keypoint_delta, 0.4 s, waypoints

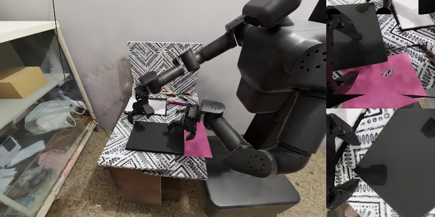R -162 674 698, -12 99 11, -84 -4 -54, 108. L 85 662 560, -31 93 18, 90 35 -26, 108. Camera 734, 0 62 78, 100 0 0

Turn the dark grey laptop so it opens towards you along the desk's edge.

R514509484506497500508503496 L480488502485501502489488497
